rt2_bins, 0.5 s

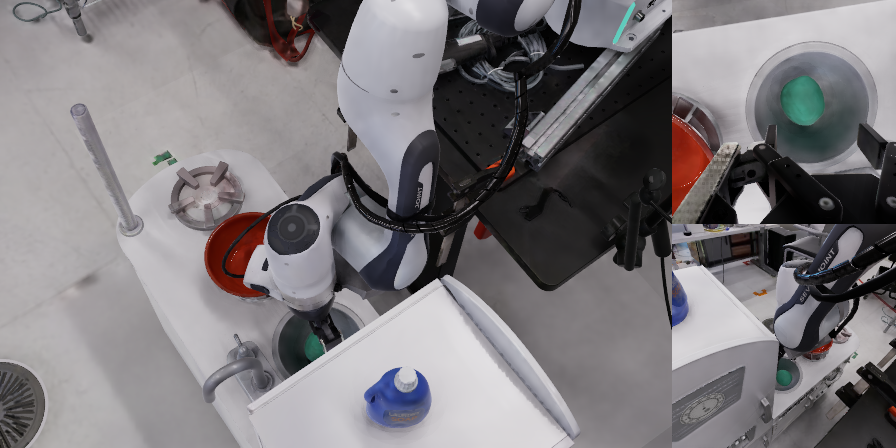R 571 120 76, -7 4 -100, 9 100 3, 72. Camera 814 553 1381, -25 -39 -89, -84 54 0

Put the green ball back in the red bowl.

0 126 133 110 125 125 207 47
